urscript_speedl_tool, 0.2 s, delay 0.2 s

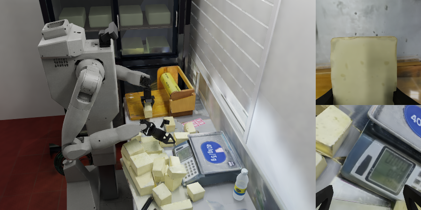R 75 1172 1320, 75 64 14, 46 -36 -81, 89. L -75 1208 1719, 2 96 -27, -99 -2 -13, 50. Camera 1306, 0 56 83, 100 0 0

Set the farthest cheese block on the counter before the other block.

speedl(in_tool([0.000, 0.000, 0.000, 0.00, 0.00, 0.00]), a=5) # right
rq_move(2) # right
speedl(in_tool([0.102, -0.038, 0.025, -0.02, 0.07, 0.02]), a=5) # left
rq_move(228) # left
